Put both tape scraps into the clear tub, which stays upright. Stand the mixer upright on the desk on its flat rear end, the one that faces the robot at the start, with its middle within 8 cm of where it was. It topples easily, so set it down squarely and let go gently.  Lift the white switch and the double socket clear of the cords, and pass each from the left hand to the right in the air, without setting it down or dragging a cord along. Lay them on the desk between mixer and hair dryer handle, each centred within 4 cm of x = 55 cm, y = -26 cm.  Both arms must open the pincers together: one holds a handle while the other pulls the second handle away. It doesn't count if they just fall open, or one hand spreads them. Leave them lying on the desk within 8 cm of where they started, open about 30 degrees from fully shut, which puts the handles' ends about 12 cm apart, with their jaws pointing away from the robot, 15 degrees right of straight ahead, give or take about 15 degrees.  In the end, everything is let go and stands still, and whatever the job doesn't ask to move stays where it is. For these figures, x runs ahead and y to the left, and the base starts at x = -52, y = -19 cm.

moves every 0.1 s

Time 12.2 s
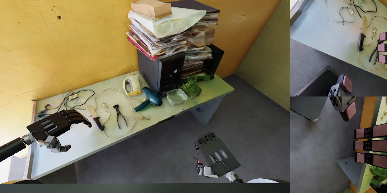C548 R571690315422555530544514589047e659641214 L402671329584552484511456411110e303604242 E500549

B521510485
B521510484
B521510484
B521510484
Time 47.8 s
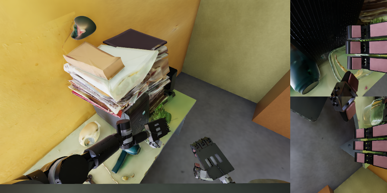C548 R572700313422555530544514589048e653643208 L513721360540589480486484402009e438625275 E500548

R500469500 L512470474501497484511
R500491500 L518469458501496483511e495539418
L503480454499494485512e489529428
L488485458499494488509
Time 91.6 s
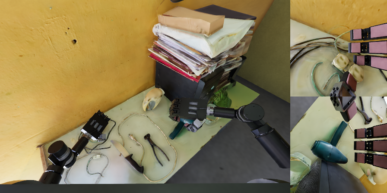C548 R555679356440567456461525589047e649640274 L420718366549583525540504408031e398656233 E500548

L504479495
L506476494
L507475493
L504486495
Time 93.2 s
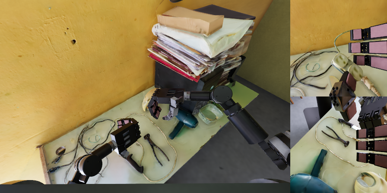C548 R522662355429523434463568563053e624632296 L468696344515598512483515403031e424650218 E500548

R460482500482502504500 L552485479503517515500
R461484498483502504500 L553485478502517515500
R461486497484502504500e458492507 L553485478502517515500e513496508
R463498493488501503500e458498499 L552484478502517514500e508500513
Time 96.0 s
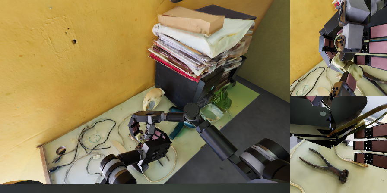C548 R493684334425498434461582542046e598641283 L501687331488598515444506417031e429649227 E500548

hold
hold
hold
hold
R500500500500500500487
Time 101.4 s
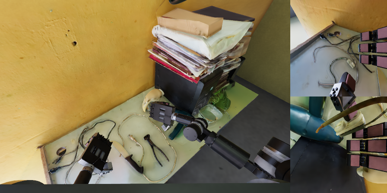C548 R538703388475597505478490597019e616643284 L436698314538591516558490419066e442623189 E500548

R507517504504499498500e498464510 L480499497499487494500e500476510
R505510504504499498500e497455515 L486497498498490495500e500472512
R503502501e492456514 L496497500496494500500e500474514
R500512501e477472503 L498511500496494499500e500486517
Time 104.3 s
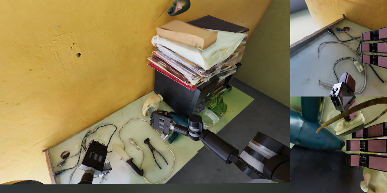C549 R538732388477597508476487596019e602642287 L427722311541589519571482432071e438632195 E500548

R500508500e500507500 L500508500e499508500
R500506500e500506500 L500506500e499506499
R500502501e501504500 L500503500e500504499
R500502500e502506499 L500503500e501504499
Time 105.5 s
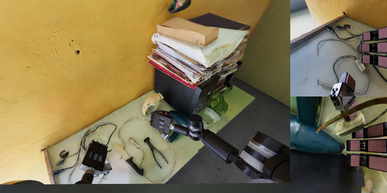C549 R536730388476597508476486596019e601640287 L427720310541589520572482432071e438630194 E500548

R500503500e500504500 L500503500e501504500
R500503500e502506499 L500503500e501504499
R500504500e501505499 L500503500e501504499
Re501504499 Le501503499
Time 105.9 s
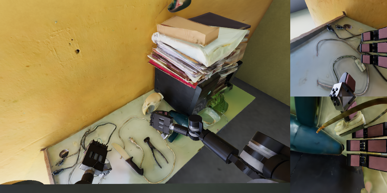C549 R536730388476597508476487596019e601640287 L427720310540589520571483432071e438630194 E500548

Re500502500 Le500502499
Re500501500 Le499501500
Re500501500 Le499501500
Re500501500 Le499501500
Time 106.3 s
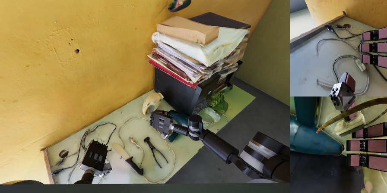C549 R536729388476597508476486596019e601640287 L427720310541589520571482432071e439630194 E500548

hold
hold
hold
hold
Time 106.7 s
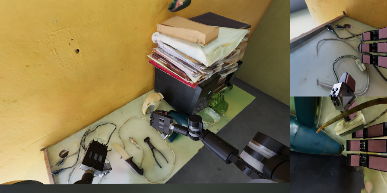C549 R536729388476597508476486596019e601640287 L427720310541589520571482432071e439630194 E500548

R500502500
R500504500
R499505500
R499505500
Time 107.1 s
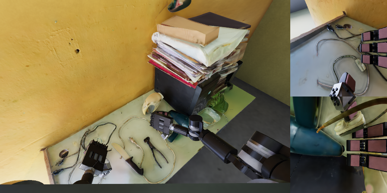C549 R536731388477597508476486596019e599639287 L427720310541589520571482432071e439630194 E500548

R499503500
hold
hold
hold
R500500499
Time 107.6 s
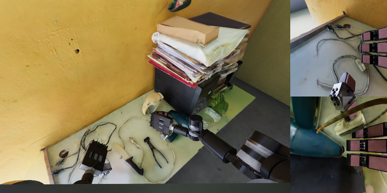C549 R536731388476597508476487596019e598639288 L427720310541589520571482432071e439630194 E500548

hold
R501501499500500500513
R501500498500500500513
R500494499500500500516
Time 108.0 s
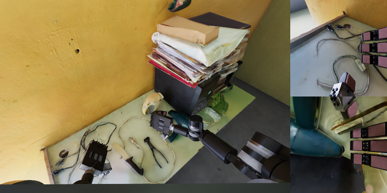C549 R536731388476597508476487596033e599640287 L427720310541589520571482432071e439630194 E500548

R500488499500500500512e513508492
R501485500e514508491
R501484501
R501483501
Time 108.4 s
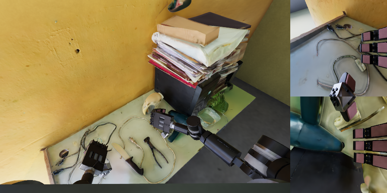C549 R536724387476597507476487596044e605642284 L427720310541589520571482432071e439630194 E500548

R500482501
R500480501e504507490
R500478501e500508487
R500478501
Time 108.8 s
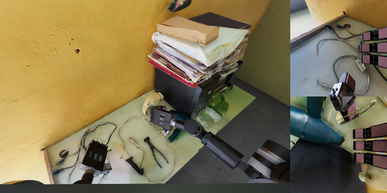C549 R536716388476597507476487596044e608644281 L427720310541589520571482432071e439630194 E500548

R500477501
R500486501
R500496501
hold
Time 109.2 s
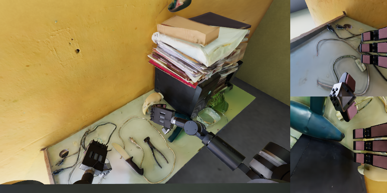C549 R536712388477597507476487596044e608645280 L427720310541589520571482432071e439630194 E500548

hold
hold
hold
hold
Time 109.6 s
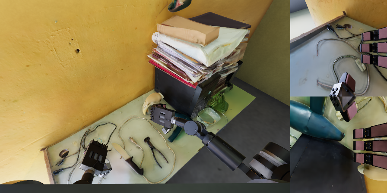C549 R536711388476597507476487596044e610645280 L427720310541589520571482432071e438630195 E500548

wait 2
R509485484492498506500 L503506501
R518471469485497513500 L506510502
R525466468484497514500 L504510501
R525467467483497514500 L502509501
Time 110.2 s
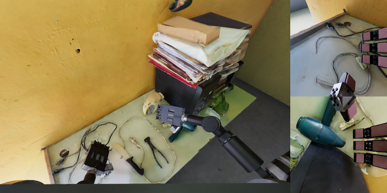C549 R542700375459590484472504596044e623646276 L428723311541589520571482432071e436632195 E500548

R525466468484497514500 L500509501
R524466468484496514500 L500508501
R524466468483496514500 L496505496500505501500
R524467468483497514500 L491502493500509500500
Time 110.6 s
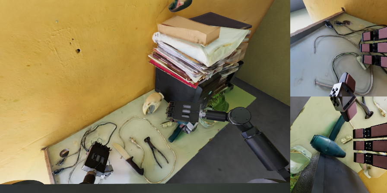C549 R552685360443571459464522590044e638644274 L427725310541589518568483429071e431635194 E500548

R514481483491499508500 L488501491500510500500
R505496497 L488501491500510501500
L488501491500510501500
L488501491500509500500
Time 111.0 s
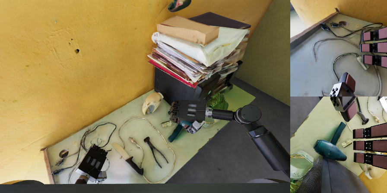C549 R554682357440567456462525589044e642643273 L423725306544589512557483420071e418638188 E500548

L488501491500510500500
L488501492500510501500
L488501492500510501500
L488501492500510500500
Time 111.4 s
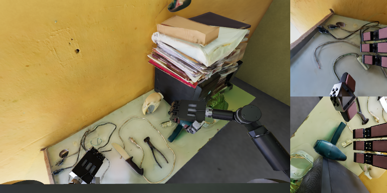C549 R554682357440567456462525589044e642643273 L419726303545589506546483413071e404641185 E500548

L487501492500510501500
L487501492500511501500
L488500493500511500500
L486500493500511501500
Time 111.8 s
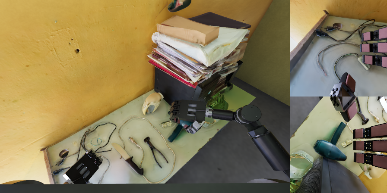C549 R554682357440567456462525589044e642643273 L413725300545589498530483406071e381641184 E500548

L488501494500510501500
L489501495500509500500
L490500496500508500500
L491501496500507501500
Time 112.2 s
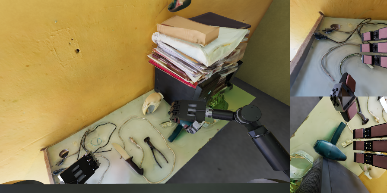C549 R554682357440567456462525589044e642643273 L410726297544589492517482403071e362640188 E500548

L492501496500506500500
L492500496500506500500
L495489498500504501500
L498478500
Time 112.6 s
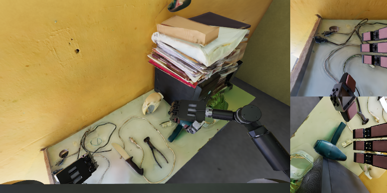C549 R554682357440567456462525589044e642643273 L407722296543590489511482402071e354637189 E500548

L500476500
L500476500
L500486500
L499497500
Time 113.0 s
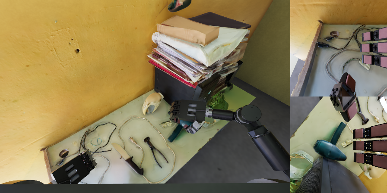C549 R554682357440567456462525589044e642643273 L407715296543590489511482402071e359636184 E500548

hold
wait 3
L514503511500494500500
L527505521500489500500
L530509522500488499500
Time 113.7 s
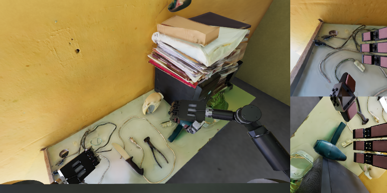C549 R554682357440567456462525589044e642643273 L414716302543590493521483404071e377641184 E500548

L526512520501489499500
L515518511500494499500
L505524503
L500520501
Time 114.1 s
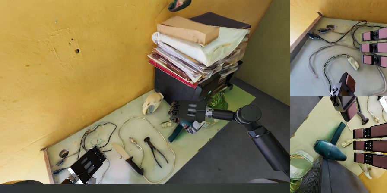C549 R554682357440567456462525589044e642643273 L419724306545589497528482406071e388644188 E500548

L500514500
L500507494
L499502489
L500501486
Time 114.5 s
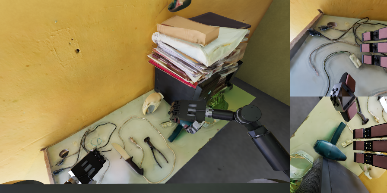C549 R554682357440567456462525589044e642643273 L419727303545589497528482406071e385644188 E500548

L500501486
L499501486
L497501486
L498497493
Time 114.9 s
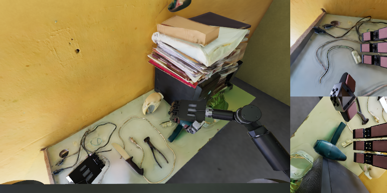C549 R554682357440567456462525589044e642643273 L418726297545589497528482406071e382641184 E500548

L500494501
L501480503502499499500
L500467502503497498500
L498477505508490494500
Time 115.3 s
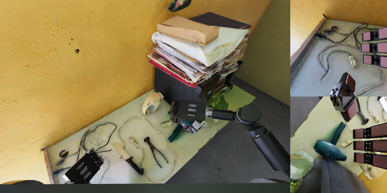C549 R554682357440567456462525589044e642643273 L419718298546589500529484406071e385639180 E500548

L497490509513484490500
L498496508515483489500
L498497509516483489500
L498497510516483489500
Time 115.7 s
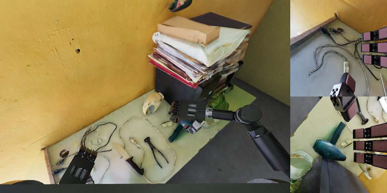C549 R554682357440567456462525589045e642643273 L417714302556576533553498415071e370642186 E500548

L498495511516483489500
L499495511515483489500
L499496511515482489500
L500498506509490494500
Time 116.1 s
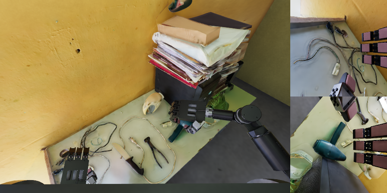C549 R554682357440567456462525589045e642643273 L415712307554554565575505434071e380649195 E500548

L502500502
hold
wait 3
R500507500e500507500 L500507500e500507500
R500514501e500514500 L500514500e500514500
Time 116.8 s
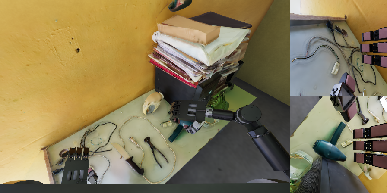C549 R554682357440567456462525589045e642643273 L416712307553553566575506434071e381649196 E500548

R500518500e500518500 L500518500e500518500
R500518500e500518500 L500518500e500518500
R500518500e500518500 L500518500e500518500
R500512500e500512500 L500512500e500512500
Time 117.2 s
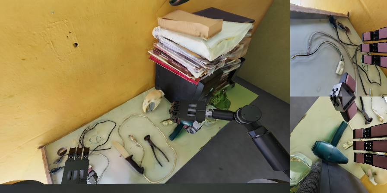C548 R553682359440567456462525589045e641643274 L415712309553553566575506434071e380649197 E500548

R499506500e500506500 L500506500e500506500
R499503500e500504500 L500503500e500503499
R500503500e500504500 L500503500e499504499
R500503500e501505501 L500503500e499505498
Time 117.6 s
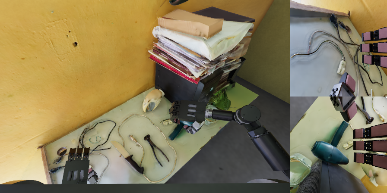C548 R557683359440567457463525590045e644643273 L418713310554553565574506433071e382649200 E500548

R500503500e501506501 L500503500e499505497
R500504501e500505500 L500504499e499504499
R500502500e500503500 L500503500e499503499
R500502500e501504500 L500503500e500504499
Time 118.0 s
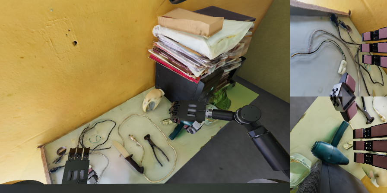C548 R557683359440567457464525590045e644643273 L418713310554553565574506433071e382649199 E500548

R500503500e501505500 L500502500e499504498
R499503500e501506501 L500502500e499505498
R499503500e501506501 L500503500e499506497
R500504500e501505500 L499505500e499505499
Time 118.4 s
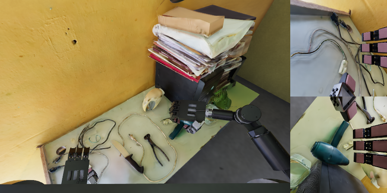C548 R555683356440567456462525589045e643644271 L417713305553553566575506435071e383650193 E500548

R500503500e500503500 L500503500e500503499
Re500503500 Le500503499
Re501503500 Le499503498
Re501503500 Le499503498
Re501503500 Le499502498
Re501503500 Le499502498
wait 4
L499510499500491500500
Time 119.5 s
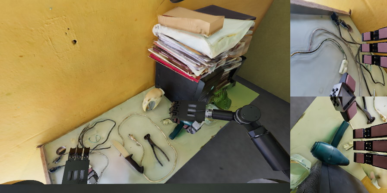C548 R555684356440567456462525589045e643644271 L417713305553553566575506435071e383650194 E500548

L498519499500483500500
L502518500500487499500
L502514500500493500500
L501511500500497500500
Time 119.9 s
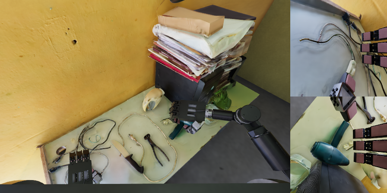C548 R555684356440567456462525589045e643644271 L416720304540553575586506450071e398652200 E500548

L501509500
L500505500
L500502501
L500502500499500500490
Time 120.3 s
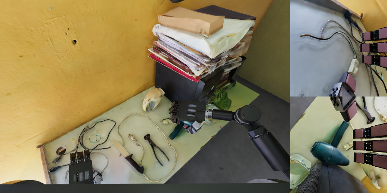C548 R555684356440567456462525589045e643644271 L417723305540553575587505450065e399653202 E500548

L500501500499500500490
L500501500500500500493
L500502500500500500491
L500501500500500500493
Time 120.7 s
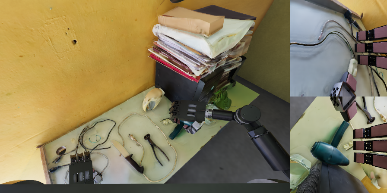C548 R555684356440567456462525589045e643644271 L417723305540553575587505450048e399653202 E500548

L500501500500500500490
hold
hold
hold
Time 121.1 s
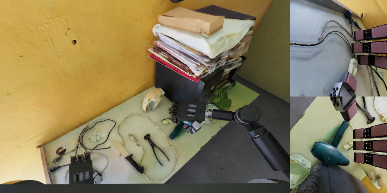C548 R555684356440567456462525589045e643644271 L417723305540553575587505450043e399653201 E500548

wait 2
L500497500
L500493500
L500485499
L500479499
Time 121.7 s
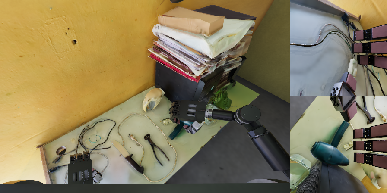C548 R555684356440567456462525589045e643644271 L417718305540553575587505450043e397652199 E500548

L499477499
L499476500
L500486500
L500497499
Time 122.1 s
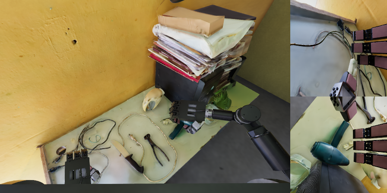C548 R555684356440567456462525589045e643644272 L417711305540553575587505450043e395650194 E500548

hold
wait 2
R494494499498499500500 L513496504500507506500
R487488498496498501500 L526491509499514513500
R484486500496497501500 L530489510499515514500
